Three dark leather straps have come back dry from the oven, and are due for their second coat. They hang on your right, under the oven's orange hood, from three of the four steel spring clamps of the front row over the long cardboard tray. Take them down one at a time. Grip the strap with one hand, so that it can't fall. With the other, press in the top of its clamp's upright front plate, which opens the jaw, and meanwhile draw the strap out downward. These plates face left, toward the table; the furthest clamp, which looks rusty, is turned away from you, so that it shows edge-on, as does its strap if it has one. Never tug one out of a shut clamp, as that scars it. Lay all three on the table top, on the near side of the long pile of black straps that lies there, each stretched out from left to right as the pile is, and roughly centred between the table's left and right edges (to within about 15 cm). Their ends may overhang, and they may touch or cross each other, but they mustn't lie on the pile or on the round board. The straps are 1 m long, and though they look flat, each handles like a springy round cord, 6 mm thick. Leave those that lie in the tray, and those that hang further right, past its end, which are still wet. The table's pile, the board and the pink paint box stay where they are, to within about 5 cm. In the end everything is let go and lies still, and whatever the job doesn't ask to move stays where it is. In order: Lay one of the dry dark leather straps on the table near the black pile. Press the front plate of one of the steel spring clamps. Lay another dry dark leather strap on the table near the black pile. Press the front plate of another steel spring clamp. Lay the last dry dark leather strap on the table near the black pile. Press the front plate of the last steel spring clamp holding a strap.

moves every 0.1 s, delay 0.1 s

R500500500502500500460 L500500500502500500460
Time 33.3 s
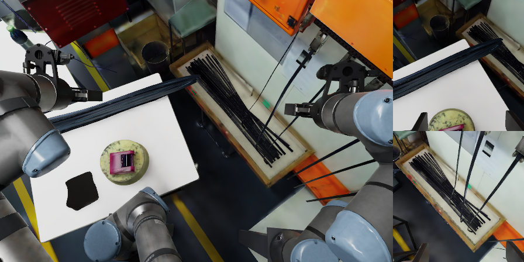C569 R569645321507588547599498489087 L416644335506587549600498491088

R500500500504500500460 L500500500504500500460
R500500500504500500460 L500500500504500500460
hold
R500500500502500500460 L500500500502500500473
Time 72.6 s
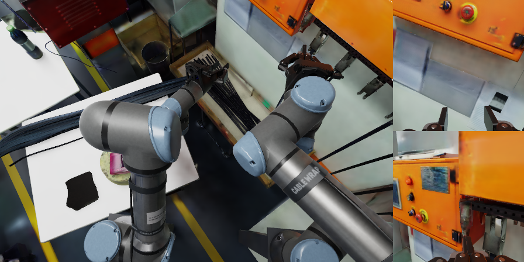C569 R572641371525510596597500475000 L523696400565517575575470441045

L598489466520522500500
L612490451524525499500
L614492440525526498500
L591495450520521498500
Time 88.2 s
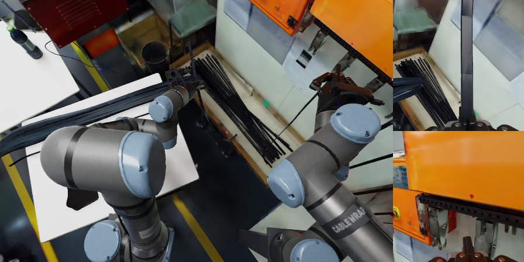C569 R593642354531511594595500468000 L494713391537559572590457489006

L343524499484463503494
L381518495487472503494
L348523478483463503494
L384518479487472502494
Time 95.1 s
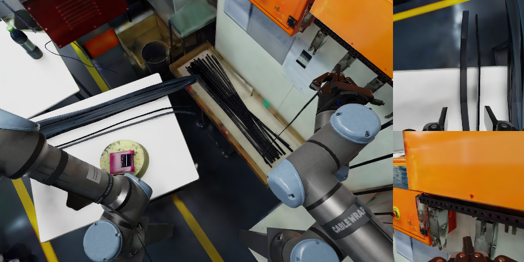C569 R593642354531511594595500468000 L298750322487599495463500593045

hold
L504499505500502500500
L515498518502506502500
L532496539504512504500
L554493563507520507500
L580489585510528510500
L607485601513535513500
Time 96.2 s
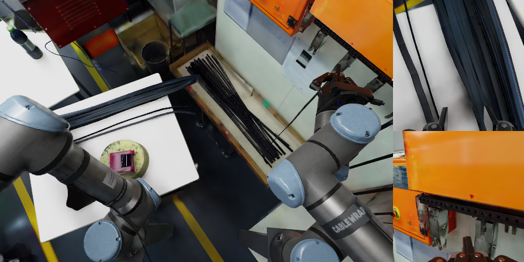C569 R593642354531511594595500468000 L324747350477597512495487599045

L587485548510524508500
L619479553513532510500
L593483538510525507500
L625476540514532509500
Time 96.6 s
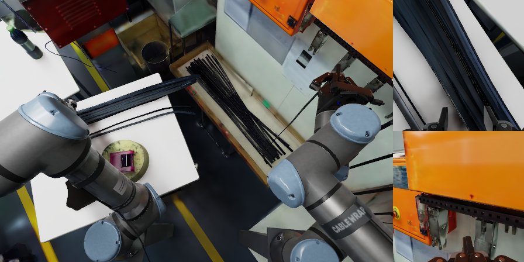C569 R593642354531511594595500468000 L351743366474592528522477595045

L598480528511525507500
L628474526514532508500
L600479517511525506500
L626473511514531507500
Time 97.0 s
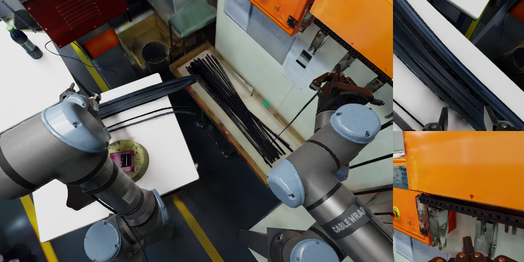C569 R593642354531511594595500468000 L377738374477587543545470584045

L644468501517536508500
L619473497514529506500
L629469487516532507500
L627468478516532506500
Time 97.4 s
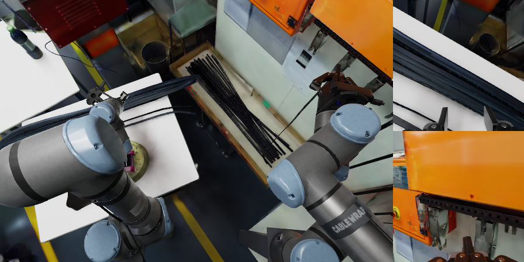C569 R593642354531511594595500468000 L407732376485580558567465566045

L599475480512525505500
L595475474512524504500
L581478473511521503500
L565481476509517503500
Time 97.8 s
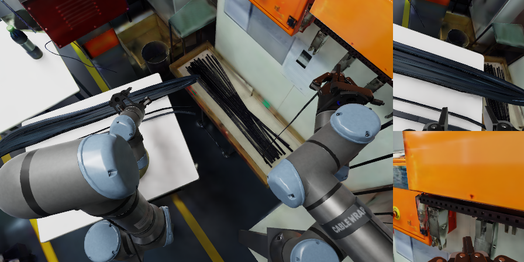C569 R593642354531511594595500468000 L433725371496572569581462545045

L545486482506512502500
L528491489504507501500
L515495494502504500500
L508497497
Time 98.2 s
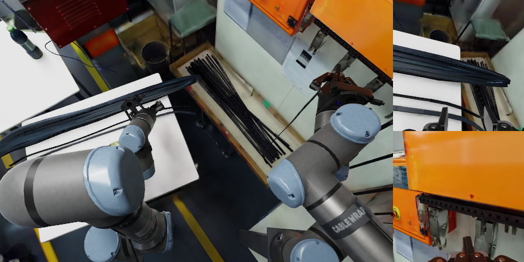C569 R593642354531511594595500468000 L446722367503568573586461533045

L504498498
L502499499
hold
hold
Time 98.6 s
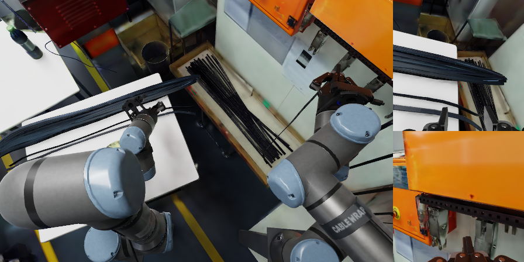C569 R593642354531511594595500468000 L447721366504568573586461532045

hold
L505497505501502501500
L521490518505507501500
L548480537511515502500
L582468555518525503500
L621457567525534504500
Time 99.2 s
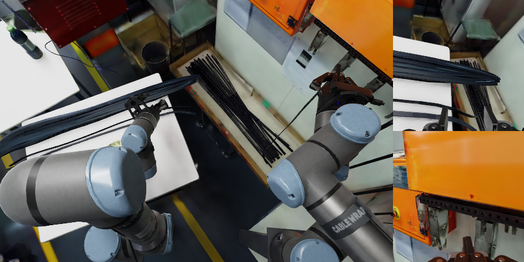C569 R593642354531511594595500468000 L452719370508565576588460525045

L605464555521529503500
L635459551526535503500
L604470534519526502500
L638465528525533501500
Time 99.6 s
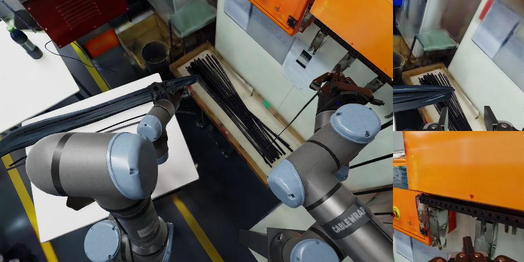C569 R593642354531511594595500468000 L479709384527550582592461494045

L607474517519525501500
L644469506526532500500
L613477501520525500500
L647474484527532499500
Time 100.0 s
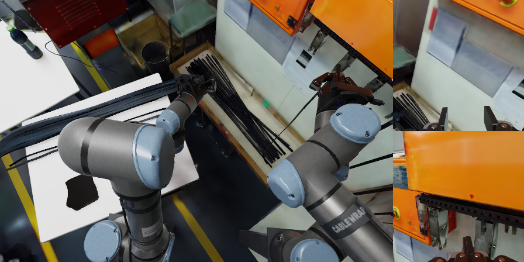C569 R593642354531511594595500468000 L504703389544537582588465469045

L614481483521525499500
L642479463527531498500
L608486468520523498500
L630485447525528497500
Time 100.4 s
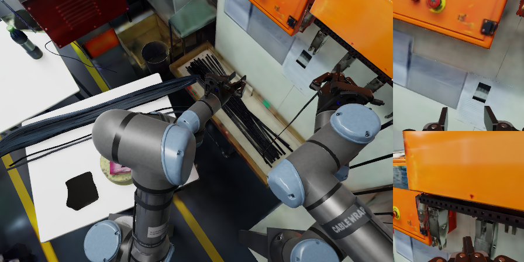C569 R593642354531511594595500468000 L539696386565519573575475439045

L598490456519521497500
L611491438522525496500
L612493427523525495500
L589496439519520496500
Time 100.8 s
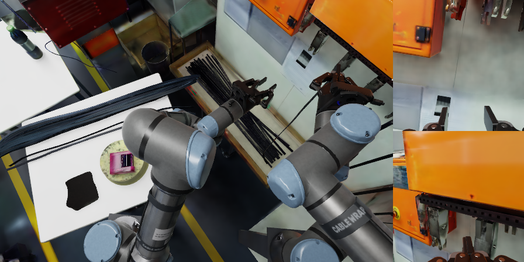C569 R593642354531511594595500468000 L566693374579505561561486422045

L581498437518519496500
L560500449514514497500
L541500464509510498500
L525501477506506498500
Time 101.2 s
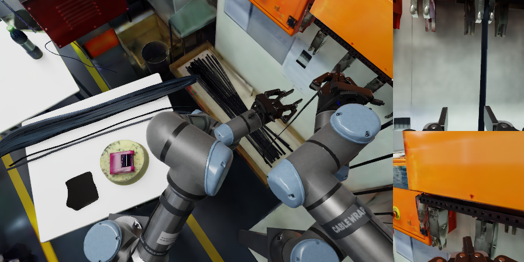C569 R593642354531511594595500468000 L585692361588495548548496412045

L514501488503503499500
L507501494
L504501498
L502502500
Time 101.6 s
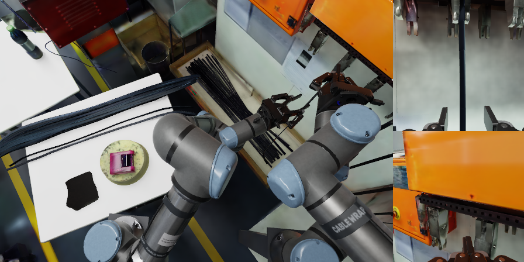C569 R593642354531511594595500468000 L591692355590491543543500410045

hold
hold
hold
hold
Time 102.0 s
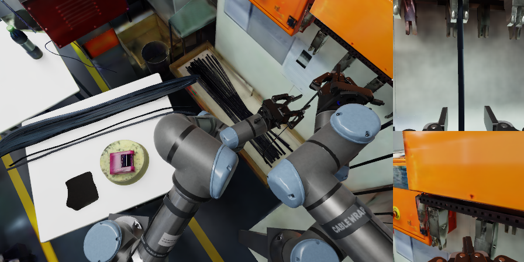C569 R593642354531511594595500468000 L591692355590491543543500410045

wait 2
L509499506
L531497519
L552495531
L557494532
L547495525
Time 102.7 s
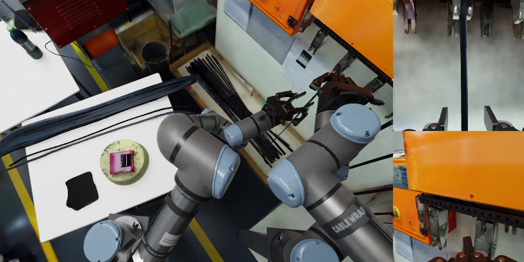C569 R593642354531511594595500468000 L597692359590491543543500410045

L531496516
L518498508
L509499504
L504500501
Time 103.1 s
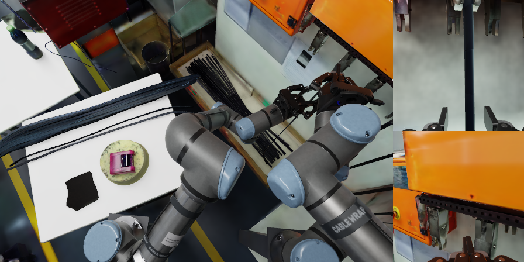C569 R593642354531511594595500468000 L606691364590491543543500410045

L502500500
hold
hold
L500500500500500500460
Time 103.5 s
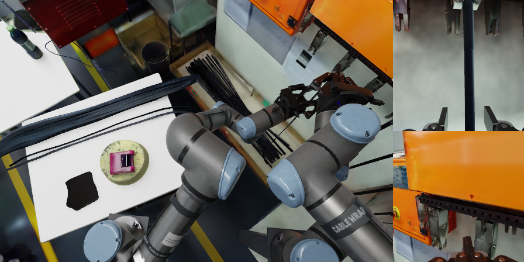C569 R593642354531511594595500468000 L607691364590491543543500410045

L500500500500500500460
L499499500500500500460
hold
L499499500500500500471
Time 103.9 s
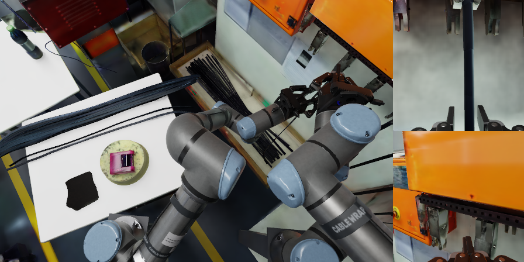C569 R593642354531511594595500468000 L607691364590491543543500410022

L499498500500500500486
L500498500500500500494
L500498500500500500494
L500498500500500500494
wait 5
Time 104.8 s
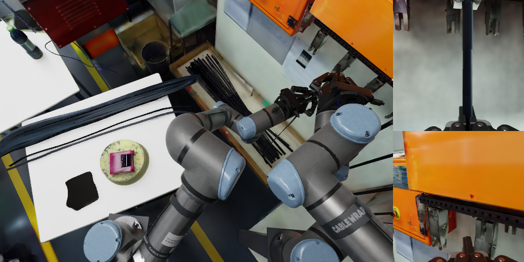C569 R593642354531511594595500468000 L607691364590492543543500410006

hold
R506500506
R519500517
R527499523
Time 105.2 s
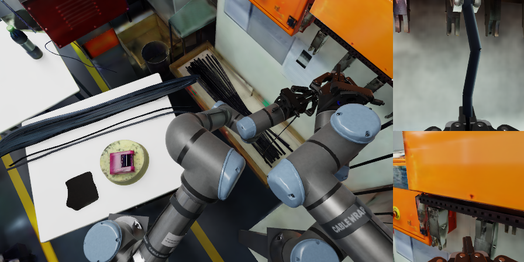C569 R593642354531511594595500469000 L607690364590491543543500410006

R524499520
R518499514
R511499508
R505499504
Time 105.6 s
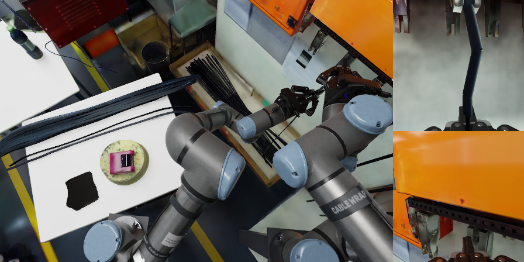C569 R599642359531511594595500468000 L607690364590491543543500410006

R503499502
hold
hold
hold
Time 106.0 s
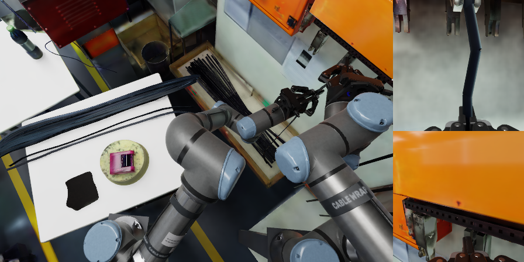C569 R600641360531511594595500468000 L607690364590491543543500410006

hold
R499501500
R500501501
R501501501
hold
R502501502
R503500502
R503500502
R503500502
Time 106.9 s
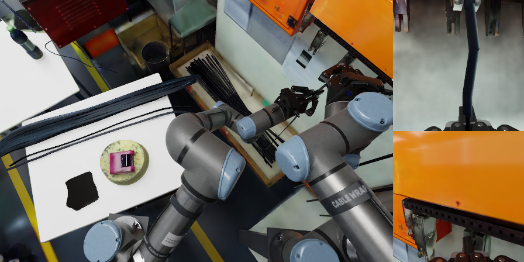C569 R600642360531511594595500468000 L607690364590491543543500410006

R503500502
R503500502
R503500502
R503500502
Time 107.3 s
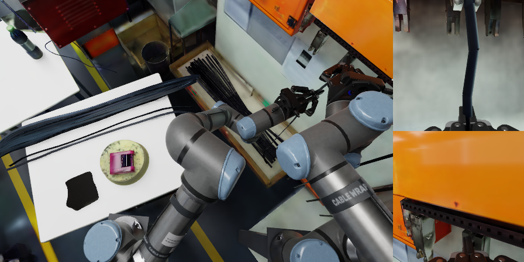C569 R601641360531511594595500468000 L607690364590491543543500410006

R503500502
R503500502
R503500502
R503500502
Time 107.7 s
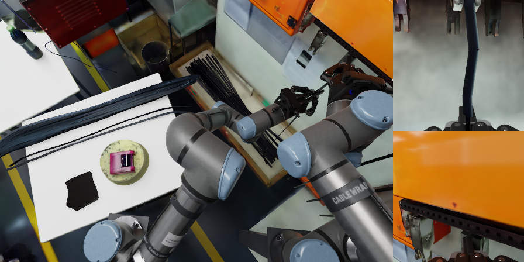C569 R602641361531511594595500468000 L607690364590491543543500410006

R503500502
R503500502
R503500502
R503500502
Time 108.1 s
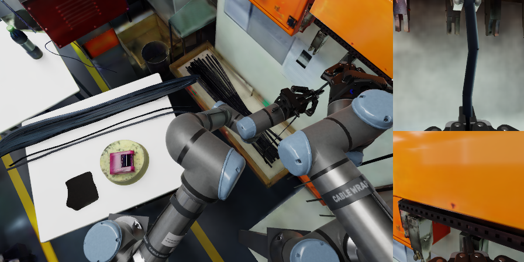C569 R602641361531511594595500469000 L607690364590491543543500410006

R500500500
hold
hold
hold
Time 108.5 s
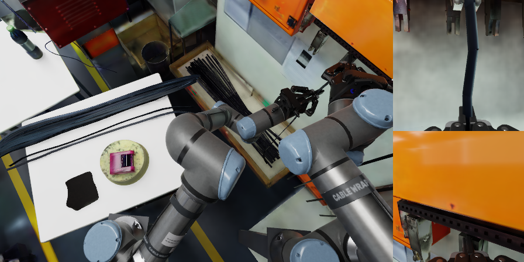C569 R602641361531511594595500469000 L607690364590491543543500410006

R501500500
R502500501
R503500502
R504500502
R503500502
R503500502
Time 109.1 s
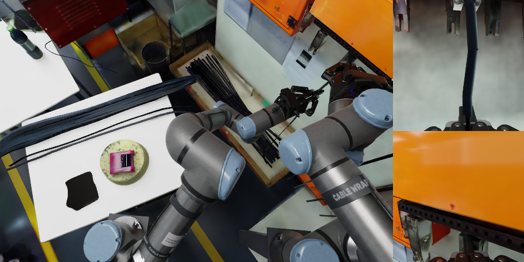C569 R602641361531511594595500469000 L607690364590491543543500410006

R502500501
hold
hold
L498511498
L493530495
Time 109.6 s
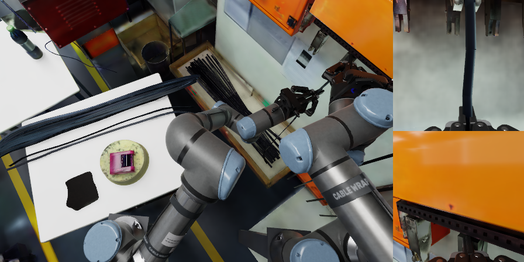C569 R603641362531511594595500469000 L607690364590491543543500410006

L490540493
L491538494
L494528496
L496517497
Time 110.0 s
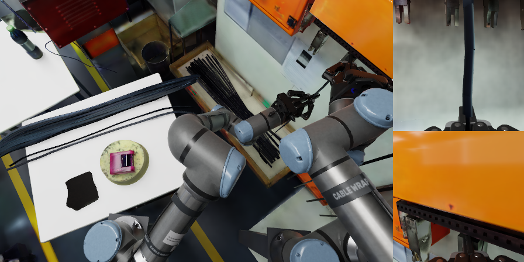C569 R603641362531511594595500469000 L605696363590491543543500410006

L498510499
L499507499
L500505500
L500504500
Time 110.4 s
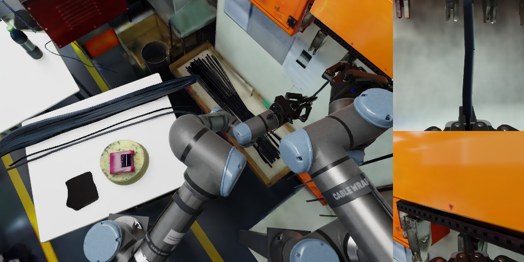C569 R603641362531511594595500469000 L604699362590491543543500410006

L500502500
hold
hold
hold
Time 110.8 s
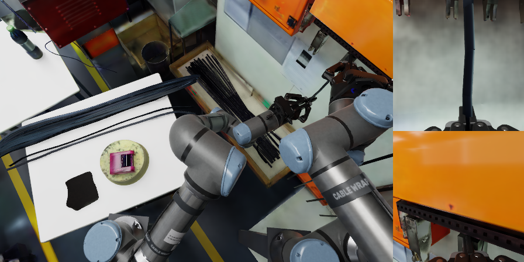C569 R603641362531511594595500469000 L604700362590491543543500410006

hold
R496501498
R484501492
R471501483
R459501474
R457500469
R463500472
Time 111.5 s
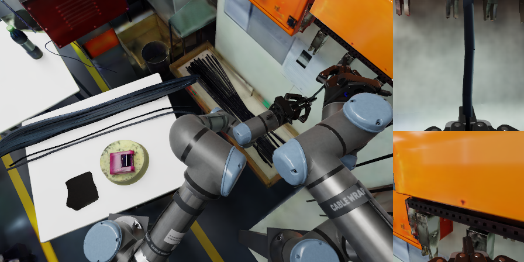C569 R598642359531511594595500468000 L604700362590492543543500410006

R474500479
R485500487
R492500493
R496500497
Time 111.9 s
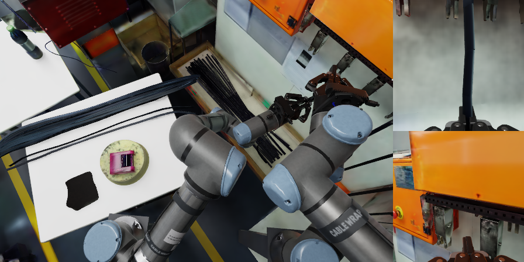C569 R590641353531511594595500468000 L604700362590491543543500410006

R498500499
hold
hold
hold
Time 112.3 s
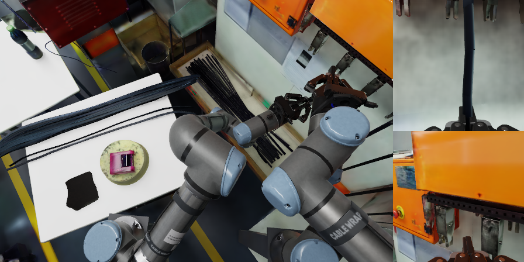C569 R589641352531511594595500468000 L604700362590491543543500410006

hold
L495500506498499501494
L479498520494495502494
L453497541487489505494
L421496561479483507494
L387498574471476509494
L402499560475480507494
